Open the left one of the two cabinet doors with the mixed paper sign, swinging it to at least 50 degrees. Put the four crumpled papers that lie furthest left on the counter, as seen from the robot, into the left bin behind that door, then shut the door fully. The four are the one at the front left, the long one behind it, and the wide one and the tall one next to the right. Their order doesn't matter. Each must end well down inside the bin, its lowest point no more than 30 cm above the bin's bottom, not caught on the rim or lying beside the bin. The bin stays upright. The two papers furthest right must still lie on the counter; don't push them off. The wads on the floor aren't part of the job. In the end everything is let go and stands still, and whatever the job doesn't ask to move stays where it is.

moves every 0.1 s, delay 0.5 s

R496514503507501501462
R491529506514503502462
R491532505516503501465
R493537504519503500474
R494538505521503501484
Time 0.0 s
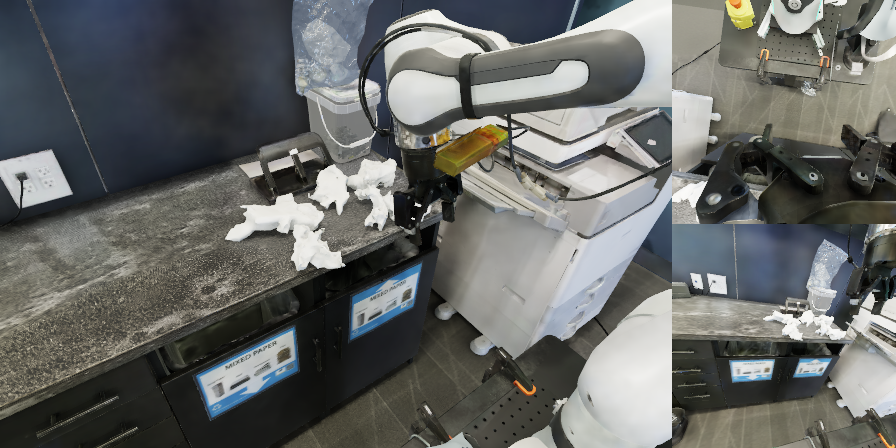C538 R540615389521596481424503435088e602526312

R495535506521503501492
R494537506520502501500
R493538508520502501500
R492541509520502500500
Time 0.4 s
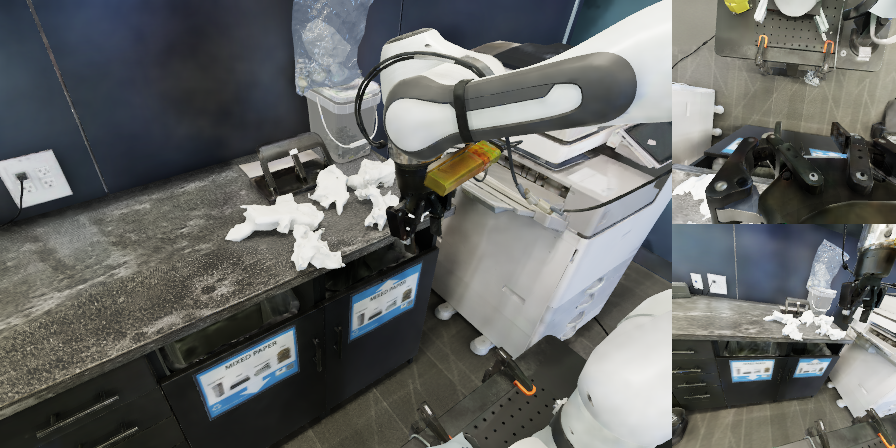C538 R536622391519598489423508437062e602526311

R495531508516502500500
R493533509514501500500
R490535511513501500500
R487541513513501500500
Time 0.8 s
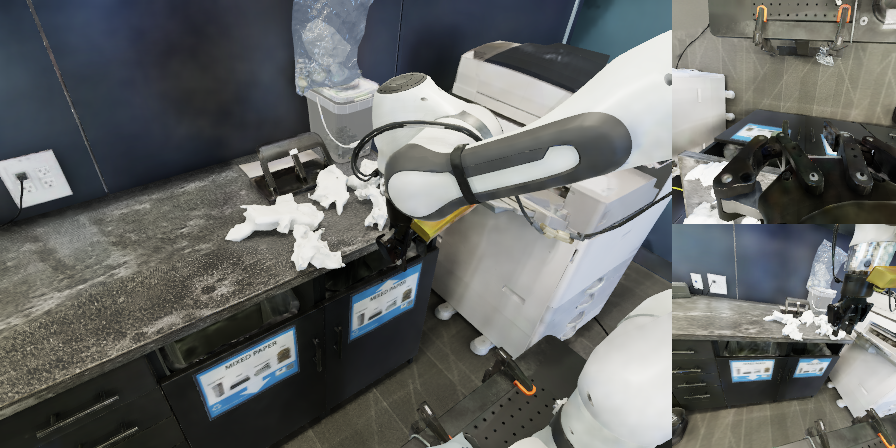C538 R533634393518598506421518441049e601527309

R489536510510501500500
R486539510508501500500
R484540511507501500500
R481543512507501500500
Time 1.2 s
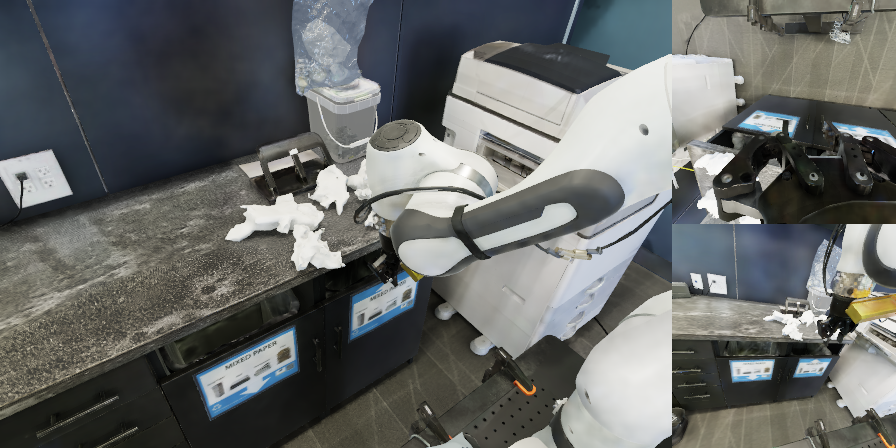C538 R530646395517596524421528446049e597527310

R482536510504501501500
R478538511
R475539513
R473543514500501503500
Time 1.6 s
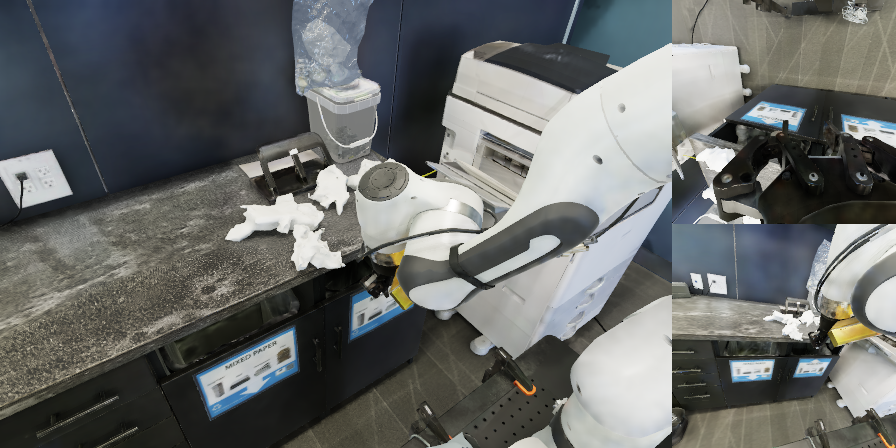C538 R527657398518592533421534449049e590526317

R475537511499502503500
R475540511499502505500
R474541513500502506500
R474545515502502507500
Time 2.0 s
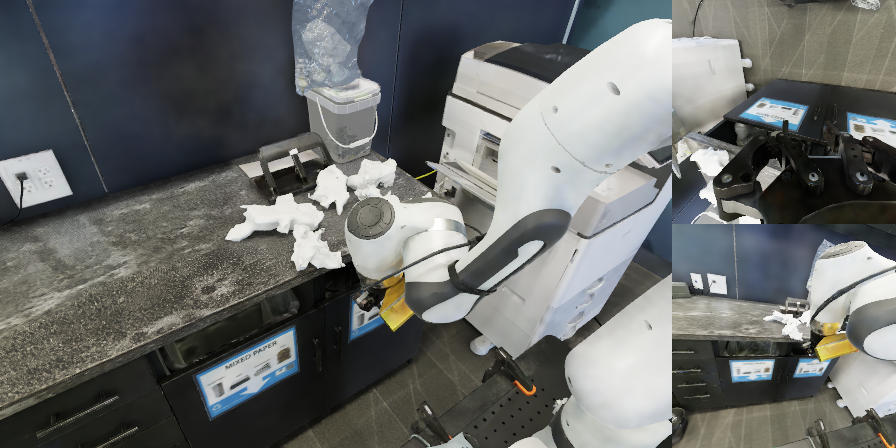C538 R524667400519591538421537451049e583527330

R478539513501502506500
R477541512501501507500
R475542512502501508500
R473545513503501510500
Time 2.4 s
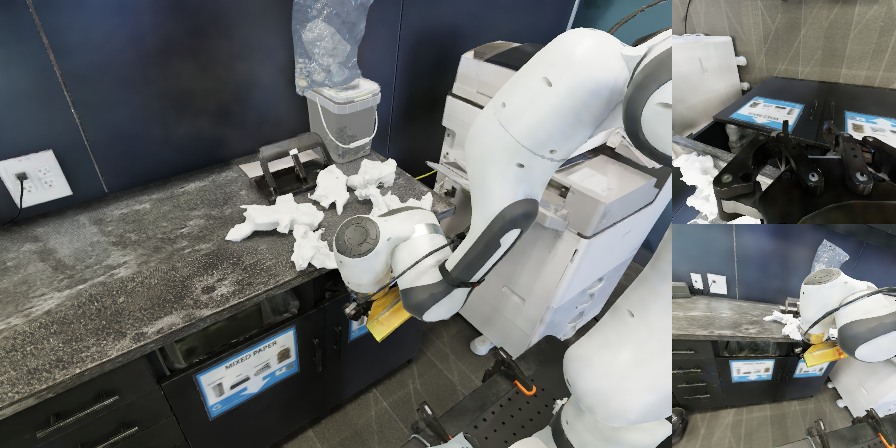C538 R518678402517591538419535452049e577531346

R477538510502501508500
R477540510503502509500
R476542512504502509500
R474545513505502511500
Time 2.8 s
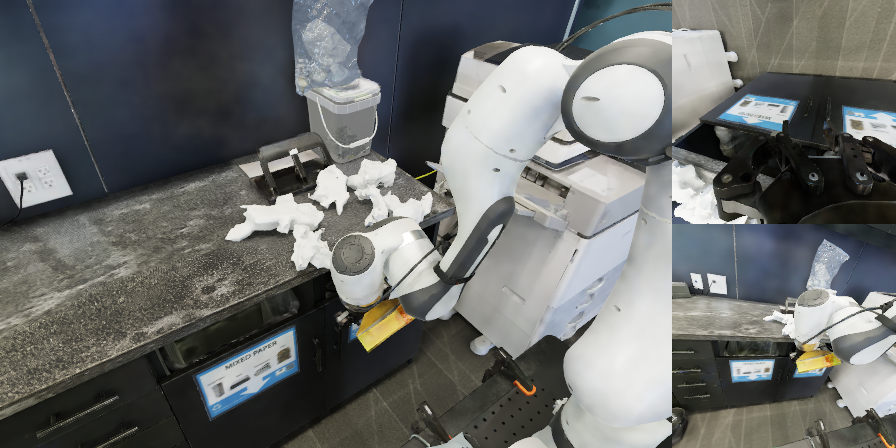C538 R514688405513591539417532454049e573537358

R478539511503502509500
R478541512504502509500
R477542513505502510500
R475545515507502511500
